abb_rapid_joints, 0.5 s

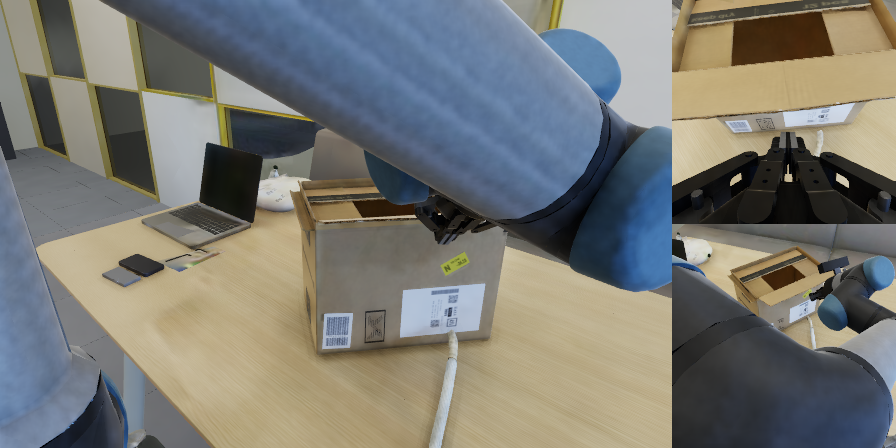R joints -204 -92 123 -132 -50 -66, 537 82 293, 39 53 -75, 74 -66 -8, 1. Camera 42 -190 538, 66 64 -39, 69 -72 0
MoveAbsJ [-203.8,-91.8,122.6,-132.1,-50.2,-66.4], vmax, fine, tool0;
g_MoveTo 1.3;

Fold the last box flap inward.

MoveAbsJ [-190.3,-85.4,105.8,-124.1,-63.6,-54.1], vmax, fine, tool0;
g_MoveTo 0.0;
